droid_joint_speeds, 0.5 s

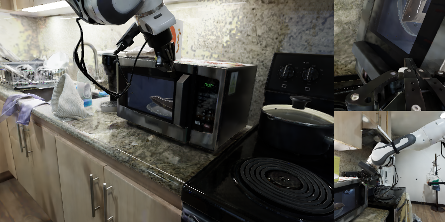R joints 12 24 -9 -91 9 150 63, 807 55 256, 55 6 -83, 74 43 52, 0. Camera 333 -433 336, 65 70 -29, 74 -67 5

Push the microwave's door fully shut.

[0.00, 0.00, 0.00, 0.00, 0.00, 0.00, 0.00, 1.00]
